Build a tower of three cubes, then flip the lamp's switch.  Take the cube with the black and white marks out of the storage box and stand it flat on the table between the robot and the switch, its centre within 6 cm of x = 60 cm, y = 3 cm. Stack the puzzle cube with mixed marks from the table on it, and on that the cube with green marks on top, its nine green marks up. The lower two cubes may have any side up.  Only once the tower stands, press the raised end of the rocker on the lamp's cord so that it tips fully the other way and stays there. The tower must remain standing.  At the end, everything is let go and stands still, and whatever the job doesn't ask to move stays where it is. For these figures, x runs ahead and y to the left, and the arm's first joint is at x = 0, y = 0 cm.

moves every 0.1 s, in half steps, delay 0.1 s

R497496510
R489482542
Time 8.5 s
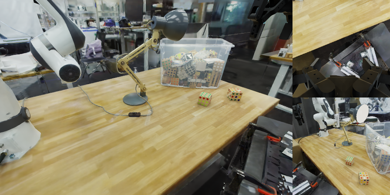C529 R578513347498600502598501521085

R476464589502502500500
R465448649504504502500
R456436712504504502500
R455432773506506501500
R466448727504504502500
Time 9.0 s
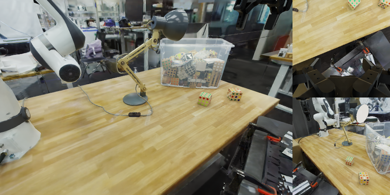C529 R574506366498600503598502519085

R473458767506506501500
R485476699
R491486749506504499500
R504500795506506499500
R509506747504504500500
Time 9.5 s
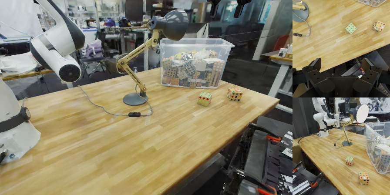C529 R570500403497600506599502517085

R523524785506504499500
R522524709
R538542741504504500500
R555560761506506499500
R549552712
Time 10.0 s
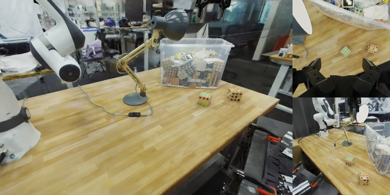C529 R573503441498600509599501515085

R562566720504504500500
R568572705504504500500
R568574689
R560564650
R542548602
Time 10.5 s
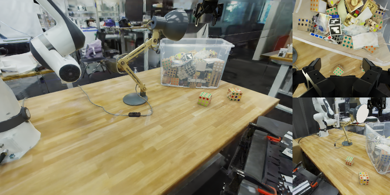C529 R582513473498599512599501512085

R527532559
R514520531
R508512515
R505508507
R502506504
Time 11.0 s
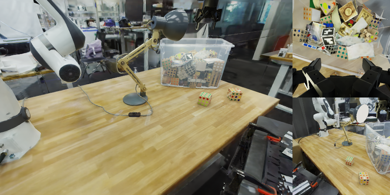C529 R585516480498599512599500512085

R502506502
R500504500
hold
hold
hold
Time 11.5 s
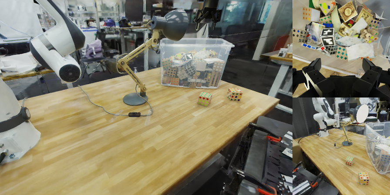C529 R585517480498599512599501512085

hold
R489516509
R466562534494498499500
R433622562488494497500
R405678582481490496500
R393708581477488495500
R412670561481490496500
R430640542486492498500
